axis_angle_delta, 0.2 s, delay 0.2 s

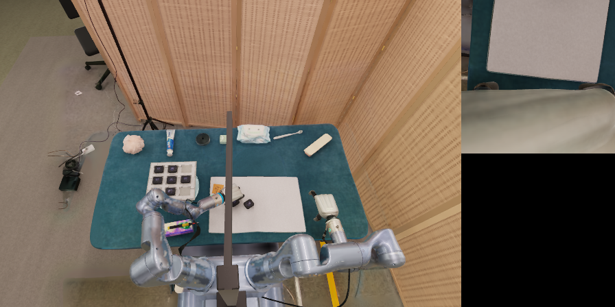R 287 -392 142, 23 38 -90, 95 9 29, 103, tips -24 69 138, -34 157 144, -32 80 87, -47 77 77, -62 78 66. L 370 -28 25, -11 -9 -99, 50 -87 2, 48, tips 1 87 125, 17 130 143, 24 77 98, 36 78 78, 52 78 69. Camera -129 -8 1287, 53 -1 -85, -3 -100 -1

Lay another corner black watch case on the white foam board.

right gripper: 10.3; index: 0.0 0.0 0.0
left position: 0.0 0.0 -0.9; rotation: 0.47 0.83 -0.30 0.1; gripper: 3.0; thumb: 0.0 0.0 0.0
